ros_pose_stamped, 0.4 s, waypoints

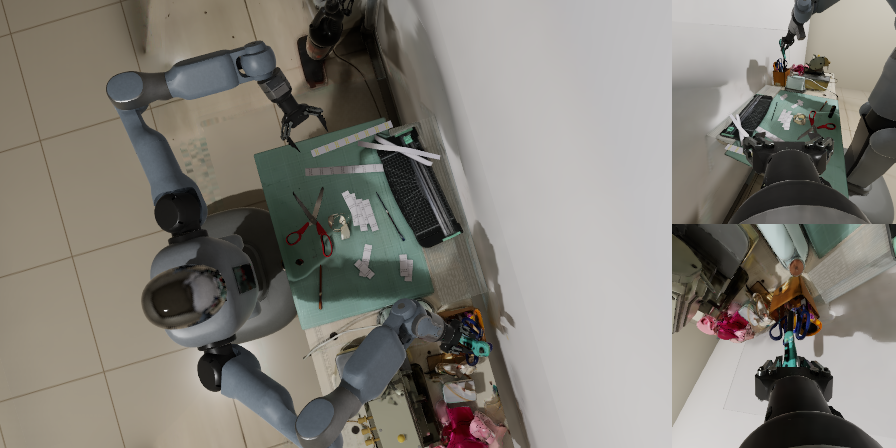R 654 -359 274, 57 -51 -65, 65 76 -3, 33. L 382 326 194, 28 -77 -58, -94 -35 0, 100. Camera 394 23 1987, -1 3 -100, 96 -28 -2
right_pose: {position: {x: 0.6538, y: -0.3590, z: 0.2739}, orientation: {x: 0.311, y: 0.852, z: -0.158, w: 0.390}}
right_gripper: {position: 0.0328}
left_pose: {position: {x: 0.3823, y: 0.3256, z: 0.1936}, orientation: {x: 0.728, y: -0.508, z: 0.378, w: 0.263}}
left_gripper: {position: 0.1001}

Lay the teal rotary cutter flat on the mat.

right_pose: {position: {x: 0.5568, y: -0.2602, z: 0.2468}, orientation: {x: 0.308, y: 0.928, z: -0.085, w: 0.192}}
right_gripper: {position: 0.0000}
left_pose: {position: {x: 0.3820, y: 0.3256, z: 0.1933}, orientation: {x: 0.728, y: -0.508, z: 0.378, w: 0.263}}
left_gripper: {position: 0.1009}
